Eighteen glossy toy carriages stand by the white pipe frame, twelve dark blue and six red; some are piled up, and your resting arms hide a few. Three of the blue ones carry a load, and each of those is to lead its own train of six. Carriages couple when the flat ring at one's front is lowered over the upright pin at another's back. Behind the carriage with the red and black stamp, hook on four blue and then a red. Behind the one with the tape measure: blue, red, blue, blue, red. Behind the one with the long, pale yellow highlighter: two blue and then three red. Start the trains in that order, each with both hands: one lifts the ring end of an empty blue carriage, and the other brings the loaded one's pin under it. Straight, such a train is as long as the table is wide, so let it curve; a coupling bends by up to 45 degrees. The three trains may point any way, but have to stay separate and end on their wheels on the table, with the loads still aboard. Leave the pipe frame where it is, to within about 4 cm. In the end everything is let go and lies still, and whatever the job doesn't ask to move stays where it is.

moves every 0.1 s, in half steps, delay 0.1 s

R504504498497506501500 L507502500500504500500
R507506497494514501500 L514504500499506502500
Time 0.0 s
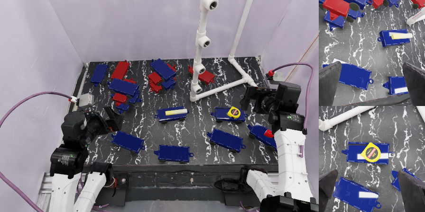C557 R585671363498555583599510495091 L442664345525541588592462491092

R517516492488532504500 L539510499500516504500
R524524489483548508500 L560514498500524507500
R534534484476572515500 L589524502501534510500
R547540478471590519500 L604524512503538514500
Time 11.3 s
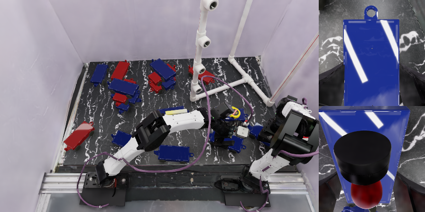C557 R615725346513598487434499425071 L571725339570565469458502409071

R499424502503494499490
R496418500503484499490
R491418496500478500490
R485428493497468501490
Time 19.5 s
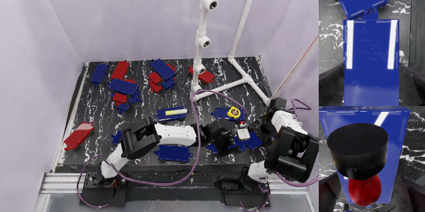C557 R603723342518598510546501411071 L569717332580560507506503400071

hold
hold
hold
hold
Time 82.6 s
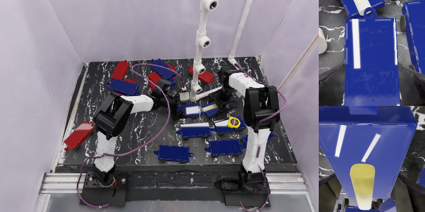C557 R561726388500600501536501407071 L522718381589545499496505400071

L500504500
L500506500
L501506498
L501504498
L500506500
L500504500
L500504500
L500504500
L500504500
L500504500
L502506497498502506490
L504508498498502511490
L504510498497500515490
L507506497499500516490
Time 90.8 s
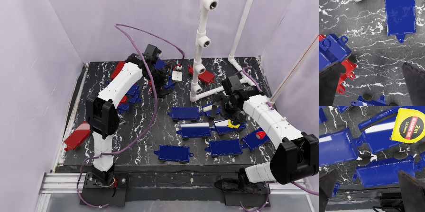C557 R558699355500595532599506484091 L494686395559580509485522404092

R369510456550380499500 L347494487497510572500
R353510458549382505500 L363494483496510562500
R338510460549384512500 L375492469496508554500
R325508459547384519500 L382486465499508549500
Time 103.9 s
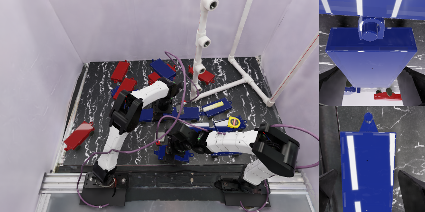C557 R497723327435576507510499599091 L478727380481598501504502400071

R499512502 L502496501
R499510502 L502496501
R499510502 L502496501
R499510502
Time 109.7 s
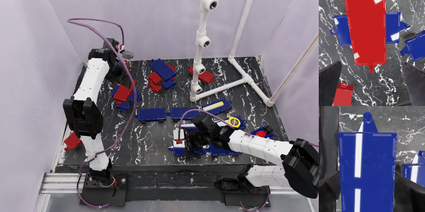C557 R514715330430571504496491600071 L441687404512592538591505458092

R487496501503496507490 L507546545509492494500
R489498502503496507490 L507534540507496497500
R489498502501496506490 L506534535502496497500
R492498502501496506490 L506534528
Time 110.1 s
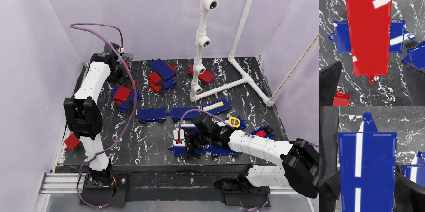C557 R514715330429570504496490599071 L441691406512590541592505461092

R493498500 L505534525
R496498500 L506532523
R497498501 L505530522
L505528522
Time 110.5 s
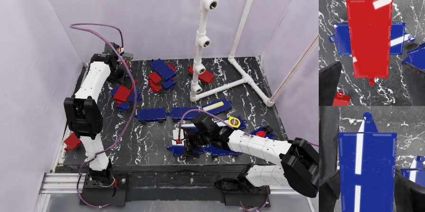C557 R513715330428569503495490599071 L441692407513590542592505462092

L505528522
L504526519
L503514514
L503498509
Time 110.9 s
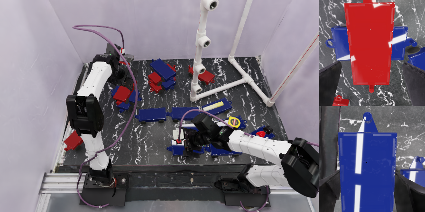C557 R513715330427569503494489599071 L441696409513591540593504462092

L501490506
L501490503
L500492500
L500492500
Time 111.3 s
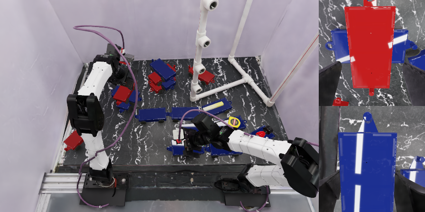C557 R513715330427569503494490599071 L442696409513591540593503463092

L500492500
L500492500
L500492500
L500492500
L500492500
L500492500
L500492500
L500494500
L500496500
L499496497
L499496497
hold
R503506499498500499490
R504512498497500498490
R504516498496500495490
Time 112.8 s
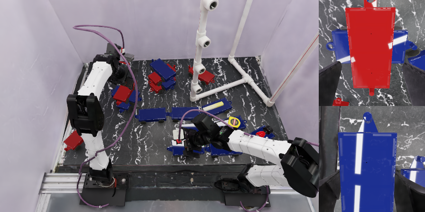C557 R513715330428569503495490599071 L442696410513590541593504463092

R505516496496500495490
R502512497
R502506497
R501504498
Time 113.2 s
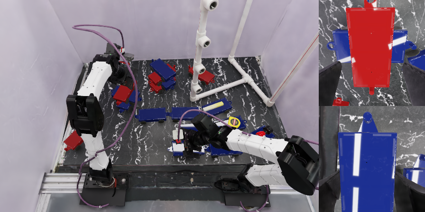C557 R513717330429570502495492600071 L442695410513590541593504463092

L501504498
L501504498
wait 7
R502510497497500498490 L503512507496500502500
R503518495494500494490 L506522513494500501500
R506526494493500493490 L506536516492500502500
R506528494491500492490 L506554520486498503500
R505526496493500493490 L503568514483498504500
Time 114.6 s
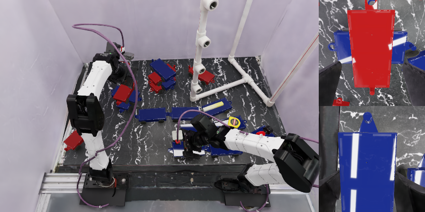C557 R514720329431573500494495600071 L442695411513590541593504463092

R501524498493500493490 L502568508483498504500
R498514499496500495490 L501558503486498503500
R497506501 L501548503488498504500
R495496504 L501542503489498502500
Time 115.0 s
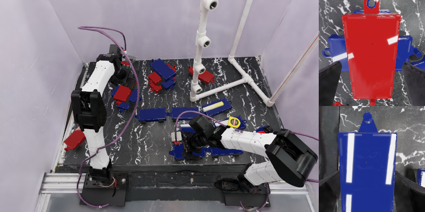C557 R515724328435576496494500600071 L442702412512593536593502463092

R494492506 L501540503489498502500
R494492506 L501532503492498502500
R494492506 L501524503494498501500
R494492506 L501518503
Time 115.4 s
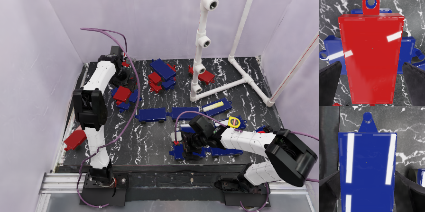C557 R515724328435576496494500600071 L442705412512594533593501463092

R496492507 L501520503
R496492507 L501518503
R494492506 L501518503
R494494506 L501518503
R494492506 L501516503
R495494504 L501508503
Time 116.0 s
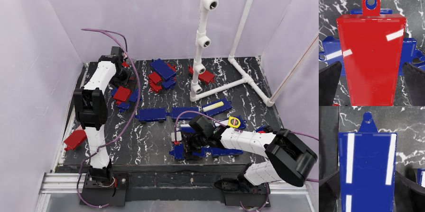C557 R515724328435576497495500600071 L442707412512594531593501463092

R495492504
R495494504 L501494503
R495494504 L501494503
R496496502
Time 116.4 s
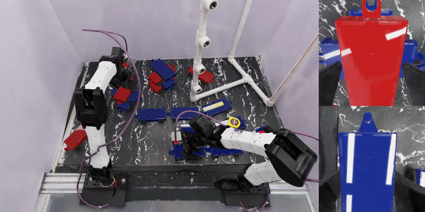C557 R515724329435576497495499600071 L442708412512594531593500463092

hold
hold
hold
R500500500499500502522
R500500500500500500522
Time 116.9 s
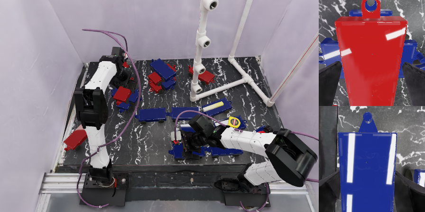C557 R515723329434575497495499600071 L442707412512594531593500463092

R501500498500500500519
R502500497
R503502495
R503504495
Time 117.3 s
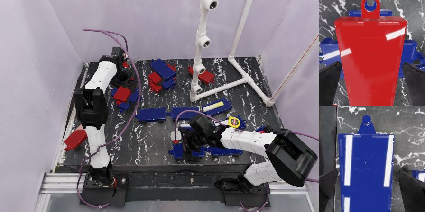C557 R514723329434575498495498600091 L442707412512594531593500463092

R503504495
R503504495
R503504495
R505504496
R505504496
R504504498
R504504498
R504504498
R504504498
R504504498
R504502498
R503502499
hold
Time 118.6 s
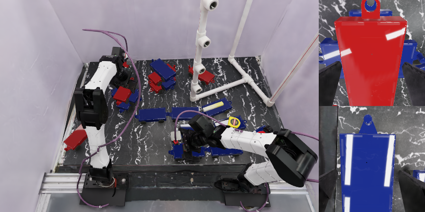C557 R514723329434575497494498600091 L442707412512594531593500463092

hold
hold
L500498500500500500467
L500496500500500500467
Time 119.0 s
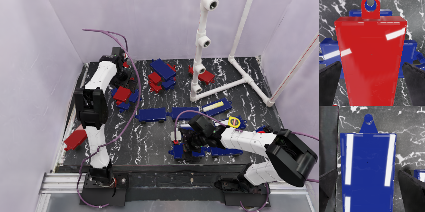C557 R514723329434575497494499600091 L442707412512594531593500463088

L500496500500500500475
L501498498500500500489
R499488502502500504500 L499488497503500499489
R498476503506500506500 L499476497507500500489
R494454506513500513500 L499452497513500499490
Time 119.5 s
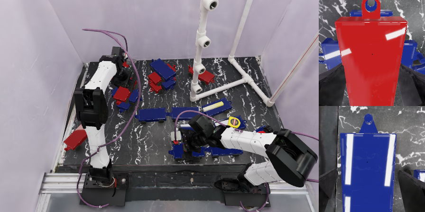C557 R514723329434575497494498600091 L442707412512594531593501463071

R492436509517500518500 L499426497518500497490
R495430511515500517500 L500416496520502499490
R501436510509498513500 L503418492517502499490
R519436526501494510500 L516434479510512499490
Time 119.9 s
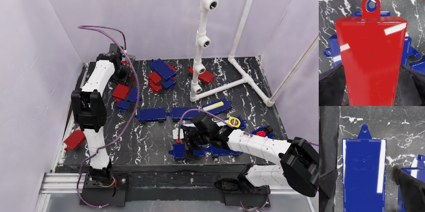C557 R513714330428570503495490599091 L442699412512592538593503463071

R532428547495490511500 L529448466504520500490
R551420568492484516500 L557466434502540501490
R562420571488474519500 L578474408502556504490
R562436559484468518500 L603484376503574502490
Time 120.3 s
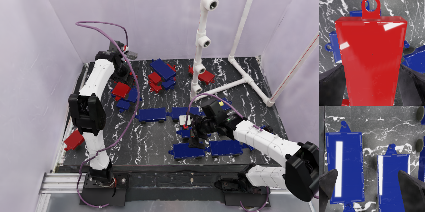C557 R520702342425566507500489599091 L446692408514591540590505456071

R557446541481464519500 L619492360502586501490
R544454521480464520500 L625500357503594499490
R532458509481468521500 L626506360503596499490
R523468501484472521500 L623520360503596499490
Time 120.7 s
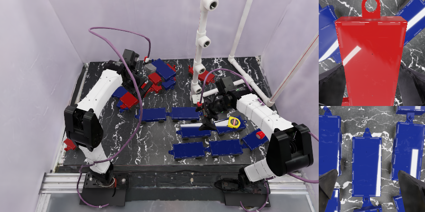C557 R531694356422563498493495600091 L464688387527590533565508425071

R518474497485478519500 L623530360503594499490
R510486492489482517500 L610556373501586498490
R502494489490486515500 L600578388502578497490
R495496485493490515500 L577602421503560495490
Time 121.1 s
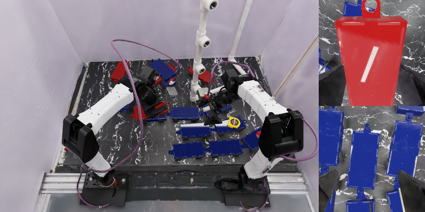C557 R535692360420559489485499599091 L482692365537591518525509404071

R491492485494492513500 L561616446504544493490
R489488491497496512500 L542606475504528491490
R491490492495496511500 L535592494505518489490
R490490494495498511500 L527578503501512491490
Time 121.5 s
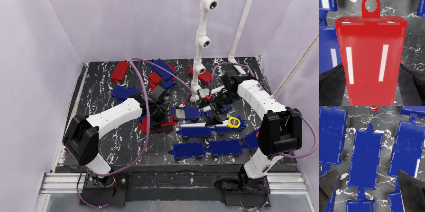C557 R536693359420559486482500598091 L488707355538592510504509401071

R490490494495498511500 L521578501495510497490
R492490495495498511500 L513572494490508501490
R495494497497500508500 L508564488488508504490
R497496498 L504546486490506501490
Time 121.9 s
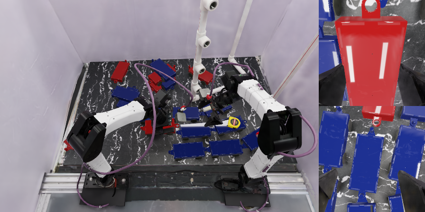C557 R535692358418555484482500598091 L490715357539592510503510401071

L504536486493506500490
L504528486493506500490
L503528485493506500490
L501528484493506500490
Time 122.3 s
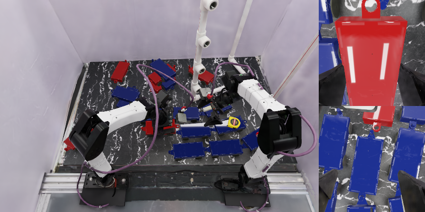C557 R534691358417554484482500598091 L490717357538592510502509400071

L501528484493506500490
L501528484493506500490
L500520488493504500490
L502508494
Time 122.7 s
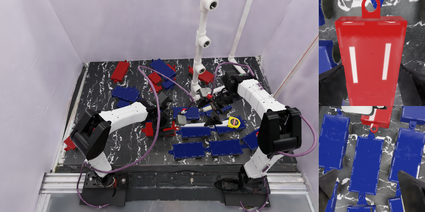C557 R534691358417554484482500598091 L490720355538592507501507400071

hold
L502496501
hold
hold
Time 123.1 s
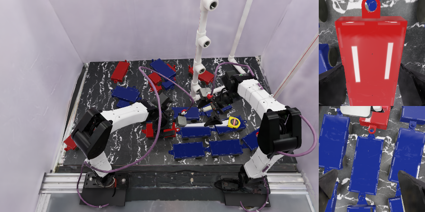C557 R534691358417554484482500598091 L491721354538592505499505400071

hold
hold
hold
hold
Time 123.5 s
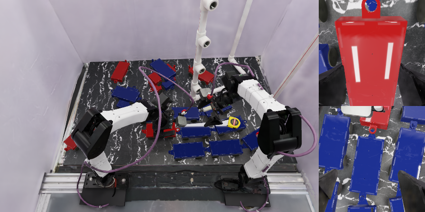C557 R534692358417554484482501598091 L491721354538592505499505400071

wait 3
L496500502
L495504504499500502490
L494506501
L496508500
L496508500
L496508500
L496508500
L496508500
L496508500
L496508500
L497508498
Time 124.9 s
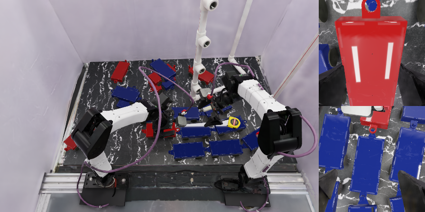C557 R535691358417554484482501598091 L490721355538592505499506400071

L498506499
L500504500
hold
hold
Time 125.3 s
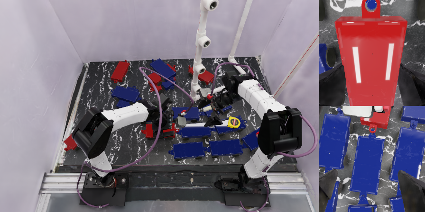C557 R535692358417554484482501598091 L490722354537593504499505400071

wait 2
L500504500499500502490
L498508499498500503490
L497514498495500504490
L497518498495500504490
L497516498495500504490
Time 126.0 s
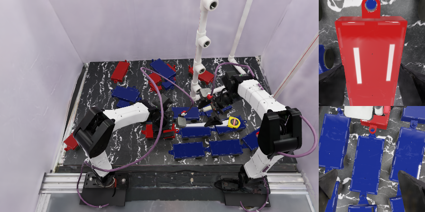C557 R535692358417554484482501598091 L490724354536593503499503400071

L498514499495500504490
L499508497
hold
hold
